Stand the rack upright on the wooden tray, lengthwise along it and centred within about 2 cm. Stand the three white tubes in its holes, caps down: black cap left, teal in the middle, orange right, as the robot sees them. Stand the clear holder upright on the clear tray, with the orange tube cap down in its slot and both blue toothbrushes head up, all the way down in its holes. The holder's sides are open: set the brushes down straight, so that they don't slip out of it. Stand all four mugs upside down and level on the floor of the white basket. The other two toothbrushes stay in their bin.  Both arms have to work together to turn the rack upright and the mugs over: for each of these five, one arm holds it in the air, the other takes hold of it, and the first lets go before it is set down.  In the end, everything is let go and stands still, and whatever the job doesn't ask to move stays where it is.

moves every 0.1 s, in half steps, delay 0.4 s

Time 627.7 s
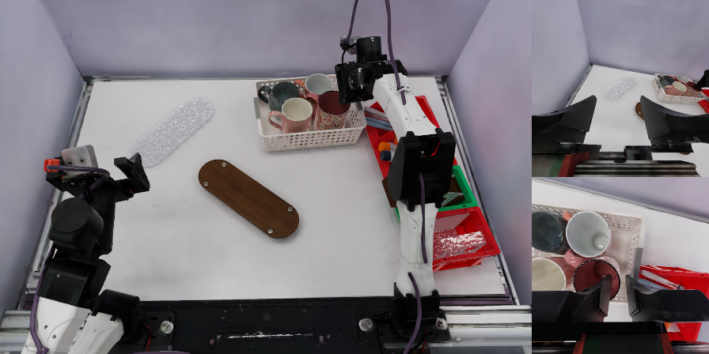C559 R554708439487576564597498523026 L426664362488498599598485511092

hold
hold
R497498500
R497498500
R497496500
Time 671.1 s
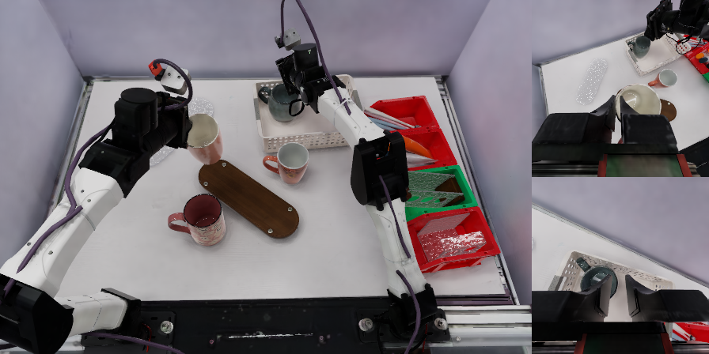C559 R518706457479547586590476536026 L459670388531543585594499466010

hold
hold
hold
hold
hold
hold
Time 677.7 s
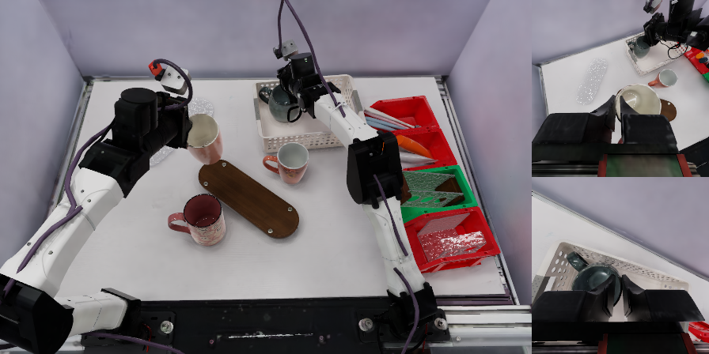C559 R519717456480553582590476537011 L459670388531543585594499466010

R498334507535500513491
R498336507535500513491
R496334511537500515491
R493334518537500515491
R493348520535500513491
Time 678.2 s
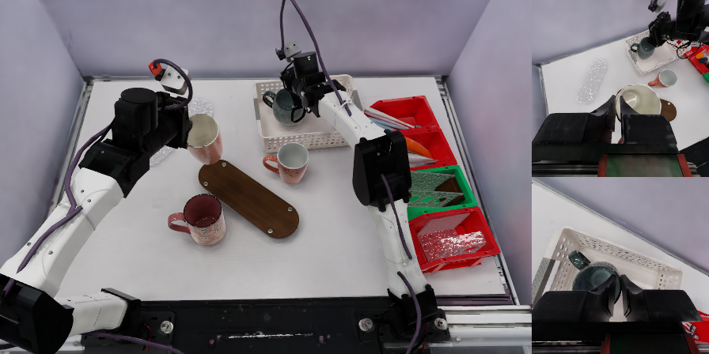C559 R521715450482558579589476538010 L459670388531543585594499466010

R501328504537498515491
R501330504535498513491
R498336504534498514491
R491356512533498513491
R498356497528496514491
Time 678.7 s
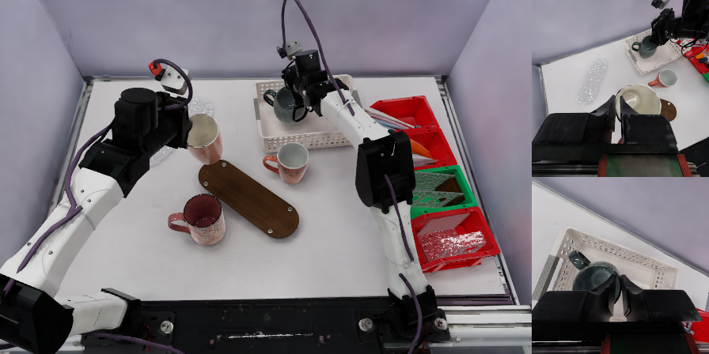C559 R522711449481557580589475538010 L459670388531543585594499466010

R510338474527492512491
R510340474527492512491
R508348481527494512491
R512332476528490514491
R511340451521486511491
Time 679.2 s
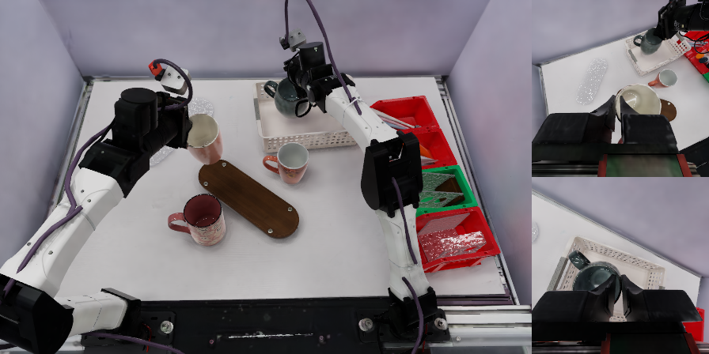C559 R523701447480553582589475537010 L459670388531543585594499466010

R507364454519486511491
R510348437519484511491
R489358430521482511491
R474378417519480511491
R464396414517478509491
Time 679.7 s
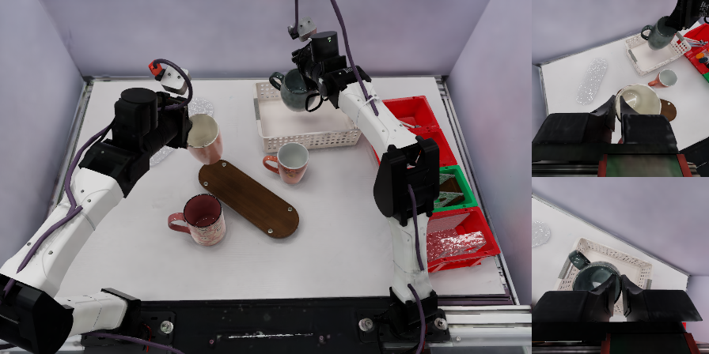C559 R527687441478550583589475539010 L459670388531543585594499466010

R450410415517478512491
R433422413517476512491
R428430409517474512491
R439430434518480514491
R446426436522480516491
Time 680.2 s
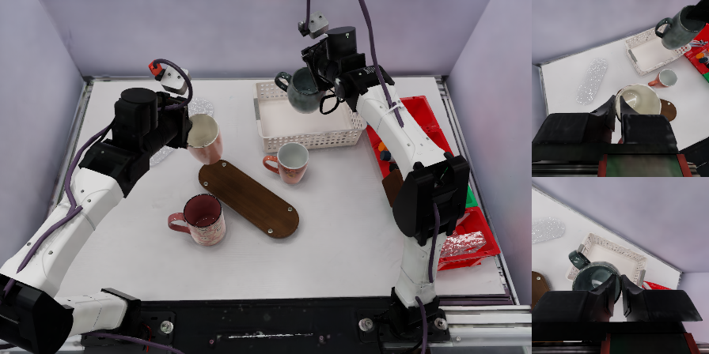C559 R529674427472549583586475544010 L459670388531543585594499466010

R452426434523482517491
R449432421522480516491
R448424436523482517491
R448422439526482520491
R454428437524482522491
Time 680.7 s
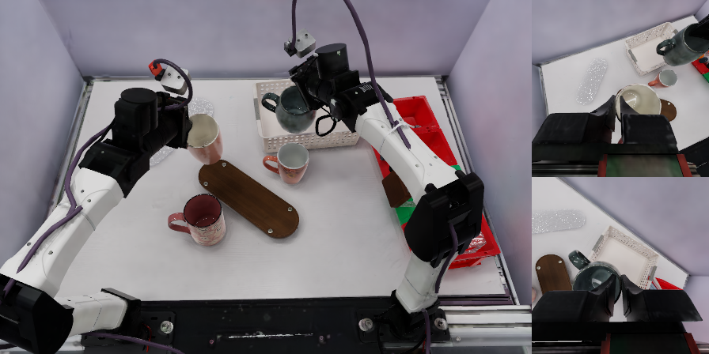C559 R521674413464551578581476553010 L459670388531543585594499466010

R456442423521482521491
R457440437520484520491
R457438437521482521491
R460442438521484524491
R461456424518482524491
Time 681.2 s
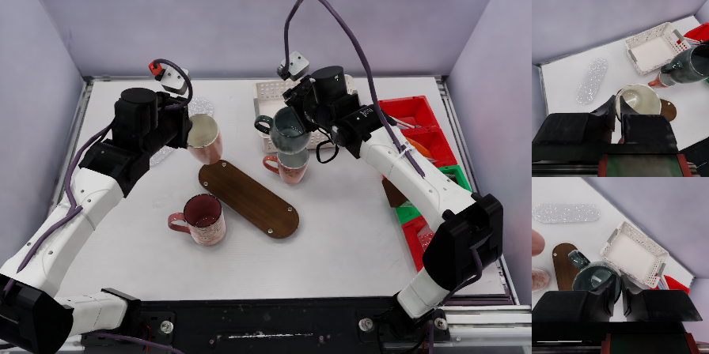C559 R517676396457551574576476561010 L459670388531543585594499466010

R462452438517484522491
R464452440518484524492
R466456440518484524491
R467472424515482523491
R468464439515484523491
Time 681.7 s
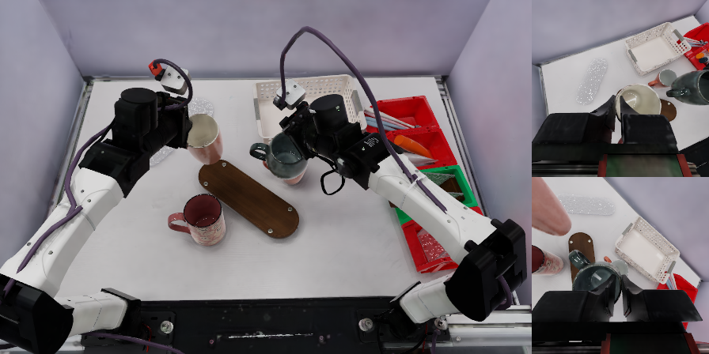C559 R514678382450550571571476567010 L459670388531543585594499466010

R460468448515486523491
R453476453515488526491
R447492445514486525491
R440502442513488523491
R438500452514492525491
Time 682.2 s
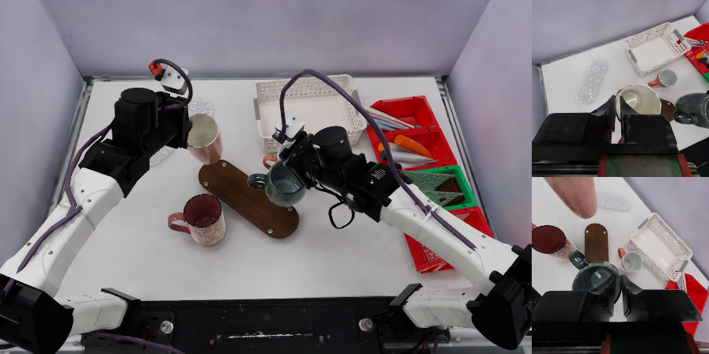C559 R513682367443549566564476573010 L459670388531543585594499466010

R433496458515496526491
R443480475514500527491
R448480475515500529491
R448482472513502530491
R445498459512500529491
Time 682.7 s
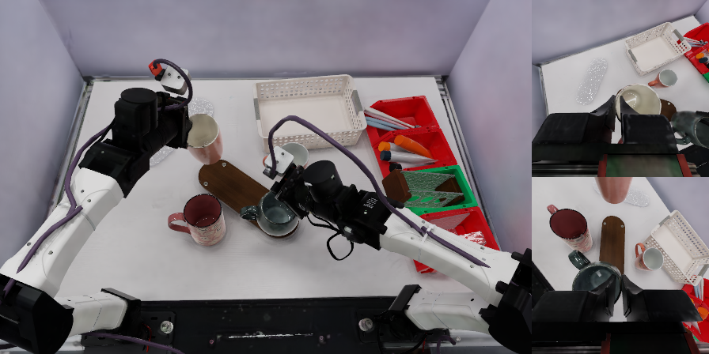C559 R506694354437550559556477580010 L459670388531543585594499466010

R449488463511500527492
R451488469510500525491
R453488475510502525491
R455498474508502524491
R460498478506502521491
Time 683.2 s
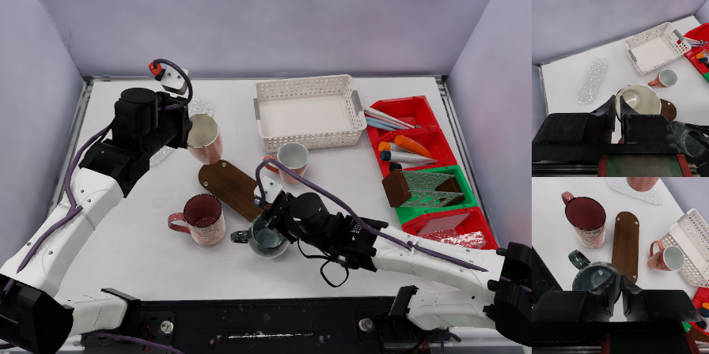C559 R502704344434549557553476582010 L459670388531543585594499466010

R461494489505504519491
R463484501505506519491
R462484504503504518492
R466486501502504516492
R467486500502502516492
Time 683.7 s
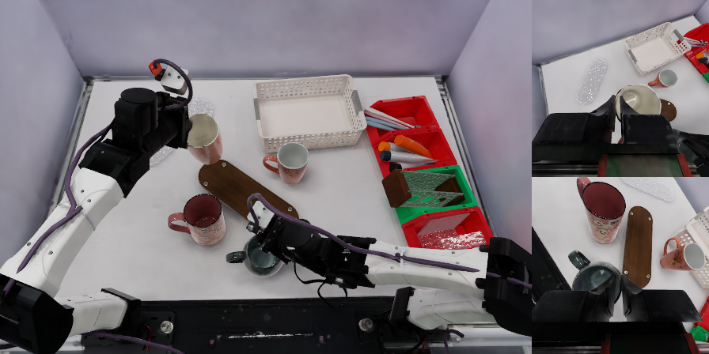C559 R499711338433549556551475582010 L459670388531543585594499466010

R467482500503502518491
R467482503504502515491
R467482503504502515492
R467482503503502513491
R467474503503502518491
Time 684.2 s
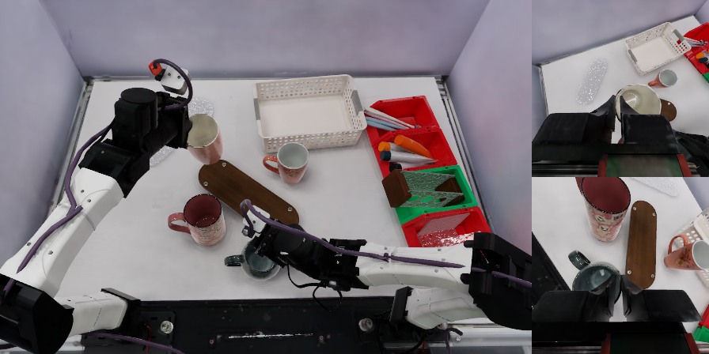C559 R498714337435551556551475582010 L459670388531543585594499466010

R467468503505502519491
R468468504503502518492
R470470503503502518492
R470468503503502518492
R470468503503502518492
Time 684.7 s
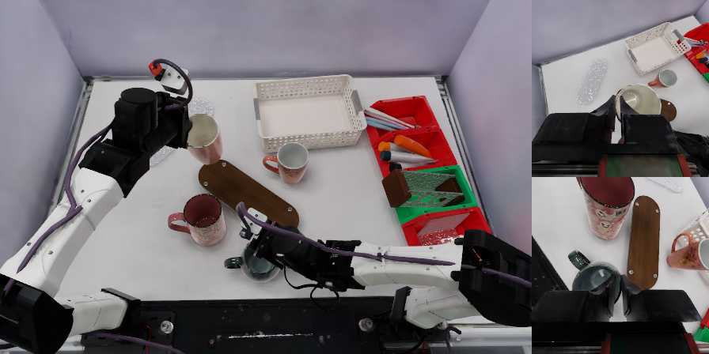C559 R497717337436553556551474582010 L459670388531543585594499466010

R472470504505502516492
R475470504504502515492
R479472506504502512491
R486478505502500509492
R491482505
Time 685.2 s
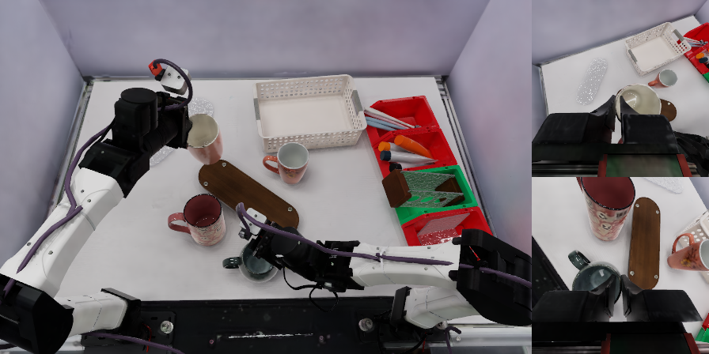C559 R496716337435552556552475582010 L459670388531543585594499466010

R494488502
R498494501
hold
hold
hold
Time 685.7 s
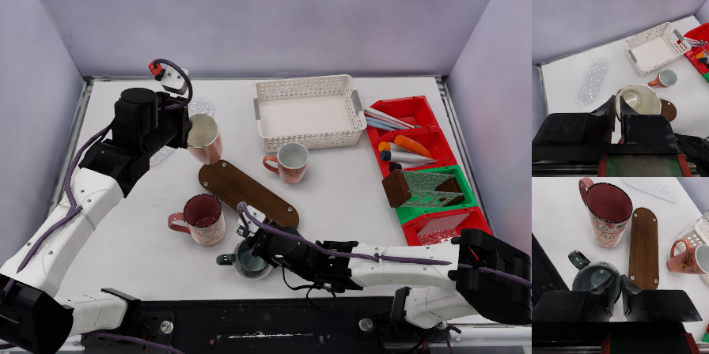C559 R493713338433547558554477581010 L459670388531543585594499466010

R500506500496502498492
R501510502493502498492
R501520502488506497492
R504532502482506493492
R504542499480506490492
R509544498483506488492
R508542497486504488492
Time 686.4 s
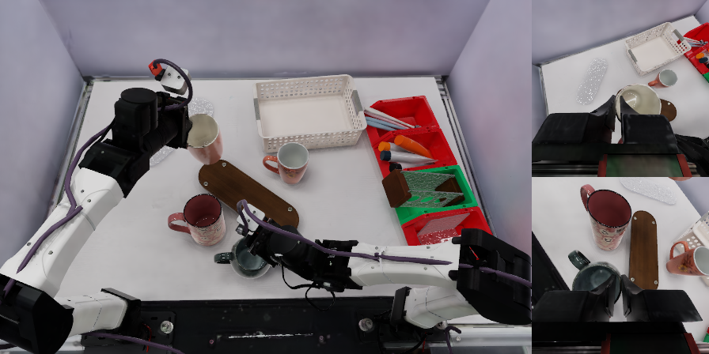C559 R492712338432545558555478581010 L459670388531543585594499466010

R508540497486504488492
R508536497489502489492
R509532498491502489492
R510526497493502490492
R510522497494500492492
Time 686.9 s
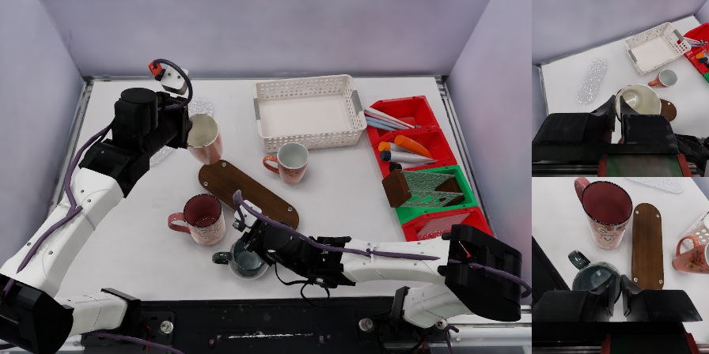C559 R491716338435551556557483581010 L459670388531543585594499466010

R510520497494500492492
R510518497495500494492
R509518495495500494492
R509518495497500492492
R508516497497500492492
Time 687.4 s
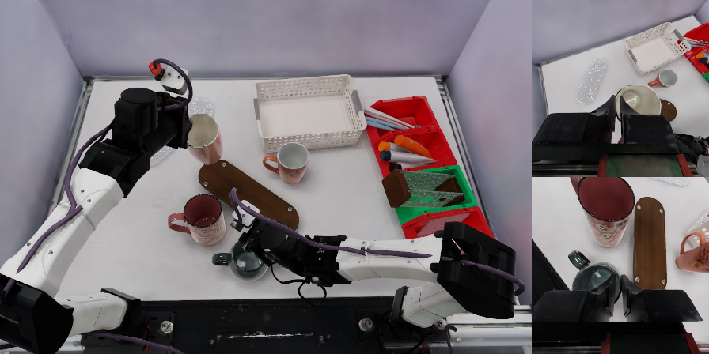C559 R491717339436553556557484580010 L459670388531543585594499466010

R508516497498500494492
R509514495498500494492
R509514495
R509514495
R509514495
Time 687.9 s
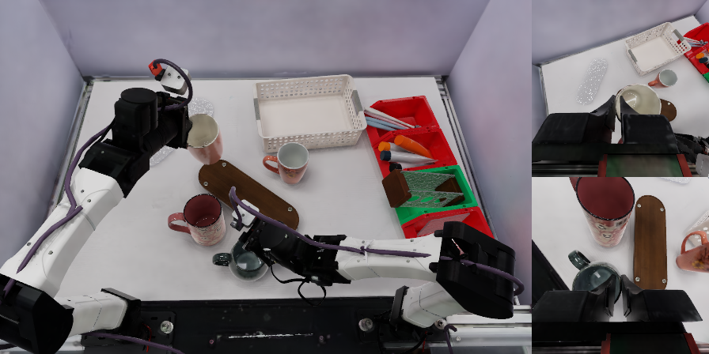C559 R491718339437554556557484580009 L459670388531543585594499466010

R510514497
R510514497
R509514498
R510514497
R509514495
R509512498
R509512498
R509512498
R509512498
R508512497
R509512498
R508512497
R509512498
R509512498499500496530
R509512498499500496530
R508510497498500497527
R503502498
R502494499
R502488499501498502500
R500470497503498508500
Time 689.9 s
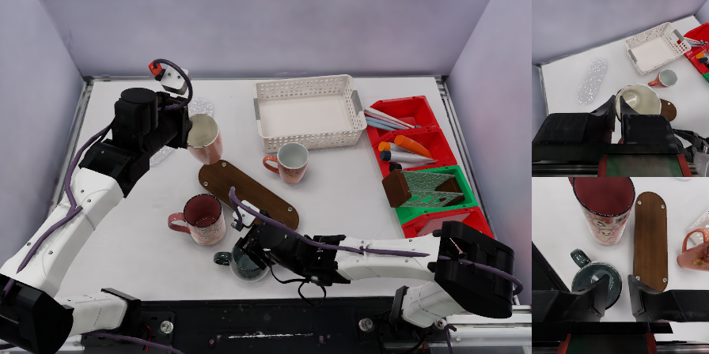C559 R492719339438555556558484580038 L459670388531543585594500466010

R499452498505498514500
R500426503507500522500
R497406510506504531500
R494386522502510542500
R494374532496514551500
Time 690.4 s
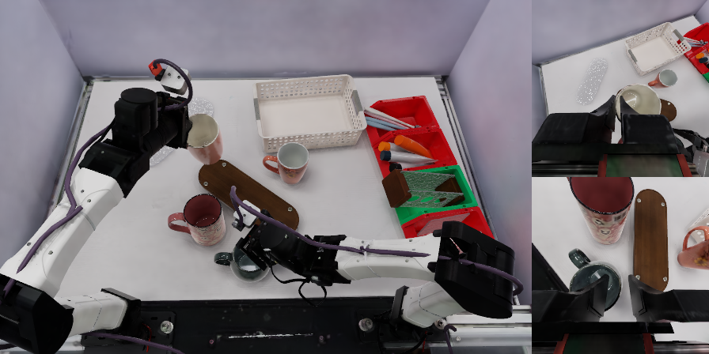C559 R493719338438556556558484580038 L459670388531543585594500466010

R497376542490520556500
R495376546485522559500
R487380555484522561500 L506500505499500496491
R478380563484522565500 L510500510498498491491
R469376574487520568500 L523502520497496480491
